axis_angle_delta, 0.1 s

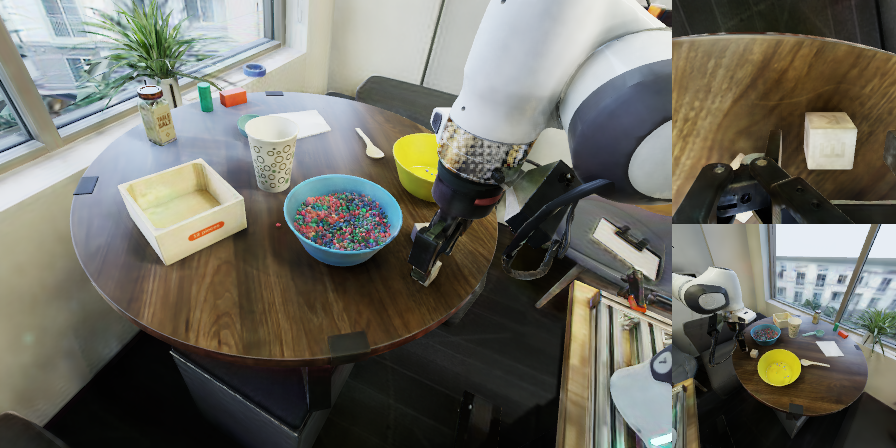R 421 127 36, 1 0 -100, 18 98 0, 66. Camera 403 492 396, 32 -66 -68, -85 -51 9

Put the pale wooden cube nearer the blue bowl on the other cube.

position: 0.3 -0.1 -1.3; rotation: -0.12 0.97 -0.21 0.3; gripper: 6.5
